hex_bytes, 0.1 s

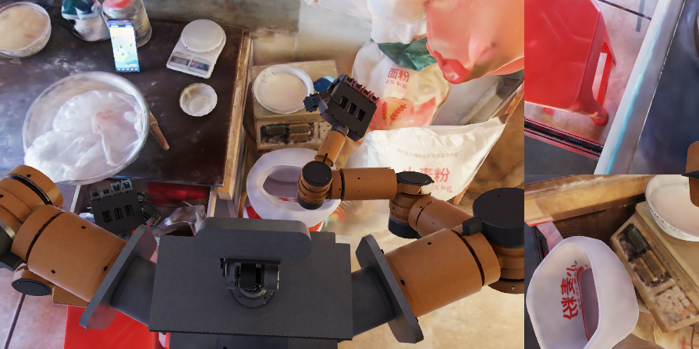R 194 1100 646, -47 84 28, -83 -32 -45, 74, tips -94 -69 153, -120 -145 155, -97 -166 153, -37 -90 43, -18 -109 36. L -384 1265 364, -2 100 7, -84 -5 54, 60, tips -92 70 152, -117 141 151, -85 151 150, -36 90 43, -18 109 35. Camera 1214, 1 94 35, 100 -1 0

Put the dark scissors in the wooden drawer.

80080080080080080082D80080080080080080080080080080080080080080080080D7FD8598008008009DD800800800800800800800800800800800800800800800
